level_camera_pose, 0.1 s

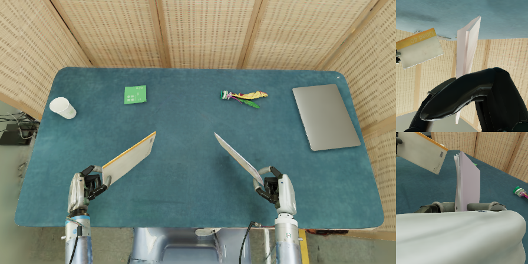R 192 675 113, -78 27 56, 57 -6 82, 14, tips -8 98 108, -29 116 142, -33 74 91, -46 79 77, -59 77 63. L -271 675 118, 77 21 60, -63 14 77, 10, tips 3 109 97, 25 120 128, 34 86 85, 42 90 61, 55 91 48. Camera 854, 1 93 36, 100 -1 0
R548669278422527556557494582014t500500500i500500500m500500500r500500500l500500500 L432669280577521560437514577010t500500500i500500500m500500500r500500500l500500500

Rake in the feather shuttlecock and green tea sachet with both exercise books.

R546665290427547550543475587000 L433665291573540555442495581000
